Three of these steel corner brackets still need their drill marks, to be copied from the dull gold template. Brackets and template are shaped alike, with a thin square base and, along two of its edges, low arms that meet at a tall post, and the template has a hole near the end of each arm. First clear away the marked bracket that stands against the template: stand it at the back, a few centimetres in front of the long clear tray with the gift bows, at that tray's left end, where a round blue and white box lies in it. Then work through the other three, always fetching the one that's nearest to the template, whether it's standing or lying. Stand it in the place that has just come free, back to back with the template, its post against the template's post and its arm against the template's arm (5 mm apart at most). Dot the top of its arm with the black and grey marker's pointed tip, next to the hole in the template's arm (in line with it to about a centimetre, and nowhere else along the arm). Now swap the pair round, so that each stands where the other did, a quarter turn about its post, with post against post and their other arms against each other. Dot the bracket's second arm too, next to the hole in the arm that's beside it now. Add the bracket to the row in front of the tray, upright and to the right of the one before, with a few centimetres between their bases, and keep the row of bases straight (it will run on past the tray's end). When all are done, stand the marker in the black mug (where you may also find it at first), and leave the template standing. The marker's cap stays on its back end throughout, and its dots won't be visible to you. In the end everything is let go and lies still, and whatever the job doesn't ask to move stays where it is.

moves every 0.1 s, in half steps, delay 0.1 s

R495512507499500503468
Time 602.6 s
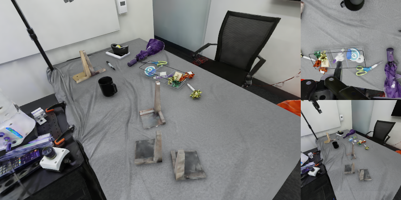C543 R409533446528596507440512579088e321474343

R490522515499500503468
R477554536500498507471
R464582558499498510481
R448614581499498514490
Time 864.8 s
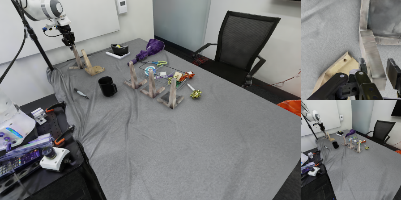C543 R350614517500600504505496600023e358494409

R501498497500500500477
R501498497500500500481
R501498497500500500481
R501498497500500500481
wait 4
R501484497
R501470497
R505446488500492500490
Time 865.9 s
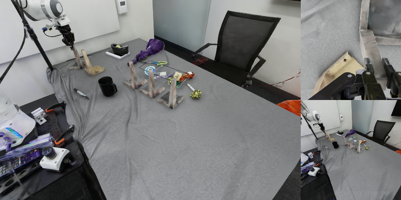C543 R350614517500600504505496600019e358494408

R510424481501484502490
R525408447499460503490
R538402413499438503490
R552426375498424501490
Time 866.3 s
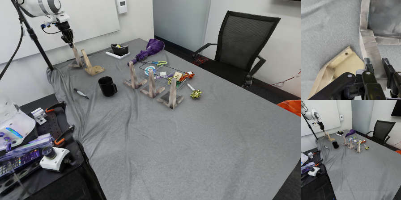C543 R353605513500600504491496599019e358489401

R560452348498416501490
R566484342500416500490
R565506349503418501490
R566526390504432500490
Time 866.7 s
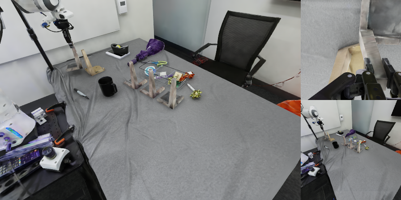C543 R363603491498600501452498588019e357480388

R565538425505442501490
R550536475505462501490
R538528513506476503490
R527518538506486503490
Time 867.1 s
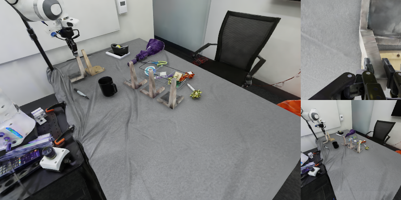C543 R372610479498600500435499576019e357477383

R522512550507490500490
R520506551505492501490
R520502551505494501490
R516496548505494501490
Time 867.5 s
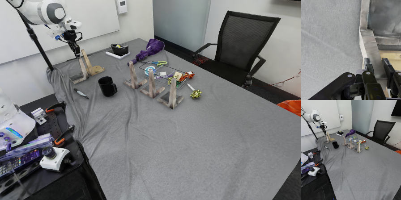C543 R374613480498600501434498575019e359479385

R513494543505494501490
R511492540504494500490
R509492536504494500490
R509492536504494500490
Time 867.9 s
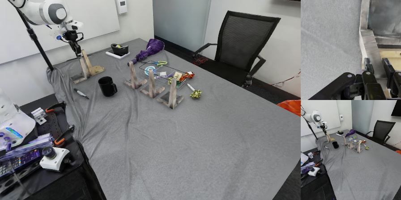C543 R375613481498600501434498575019e360479386

R509492536504494500490
R507492533
R505494525
R502498515
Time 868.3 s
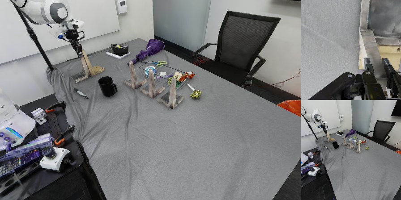C543 R376613485498600503432496573019e361480387

R499500505
hold
R501498497
R500496496
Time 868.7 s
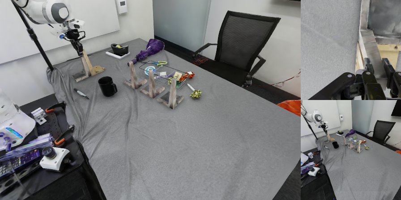C543 R376613486497600503431496573019e362481388

R501496495
R501496495
R502498496497500499490
R505502497
R505502497
R503502498
hold
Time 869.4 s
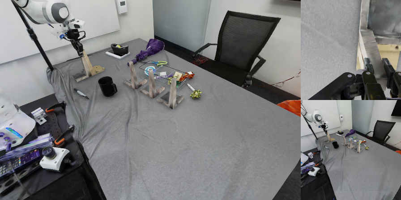C543 R376613486498600503431496573019e362481388

hold
hold
hold
hold
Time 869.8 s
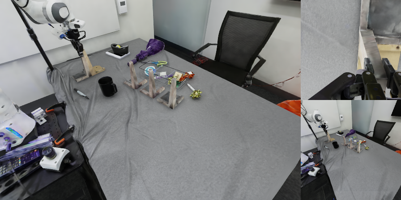C543 R376613486498600502431497573019e362481388

hold
hold
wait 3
R499500498498500501540
R499500498498500501540
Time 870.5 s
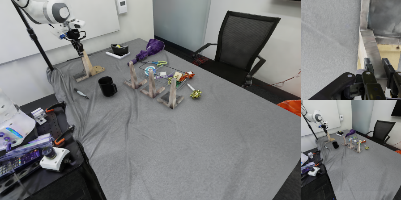C543 R376613486498600502431497573019e362481388

R499500498498500501540
R497504495498500501534
R494508490498500501525
R494510490498500501516
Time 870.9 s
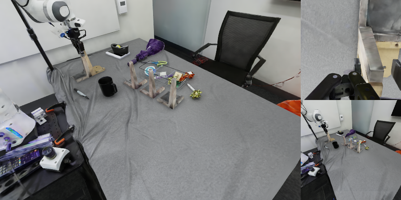C543 R377612487498600502431497573056e362481388

R494510490498500501507
R495510491
R496508493
R498504497
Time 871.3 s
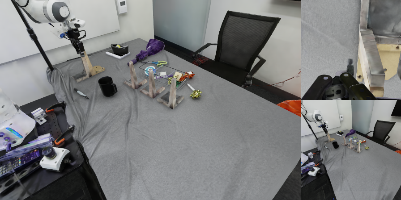C543 R376613486498600501431498572062e362481388

hold
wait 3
R500484500502498499500
R499468498500496500500
R495458480494480494500
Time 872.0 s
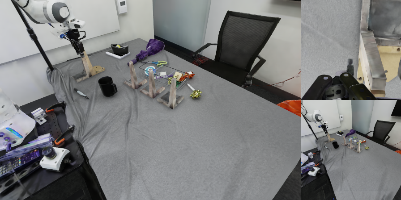C543 R376613485498600501431498572062e361481388

R492452458488464491500
R486474427477438484500
R484502401471420478500
R485536386464408474500
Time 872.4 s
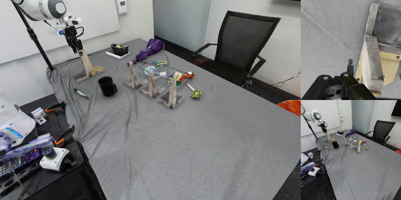C543 R374610479504600493416507554062e359479386

R487558378462402474500
R500572384456400477500
R513576391452400481500
R524580401446402487500
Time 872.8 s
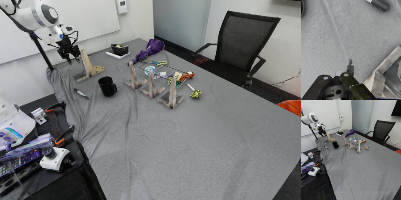C543 R373620462524595480403525505062e357479387

R529584410439406491500
R526586413433408497500
R523586415428412500500
R517586421429416502500
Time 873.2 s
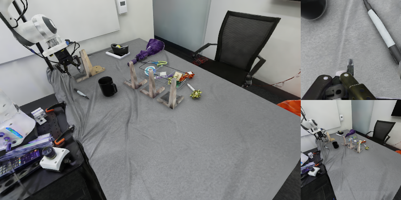C543 R376632447540585466414522454062e360484394

R515588426429422502500
R513584451447440501500
R512580472462458501500
R511562496478476501500
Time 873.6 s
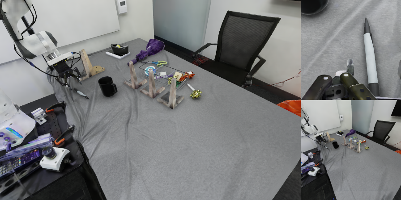C543 R376645435552574458434504425062e364492404

R512546509487486501500
R512530516493492500500
R511520519496494498500
R510512517
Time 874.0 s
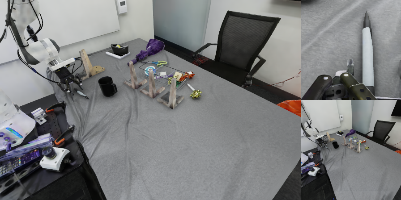C543 R377651434553573457437500422062e366497409

R509506516
R508502514
R508502514
R508500514
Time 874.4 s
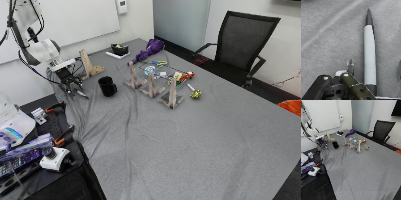C543 R377651435554573457438500422062e366498410

R506502510
R504502507
R502502503
hold
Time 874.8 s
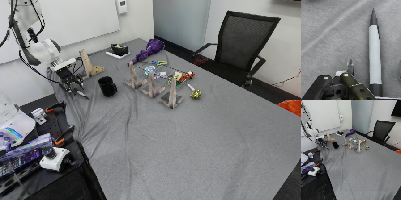C543 R378652436555572458439501421062e366499411

hold
hold
hold
hold
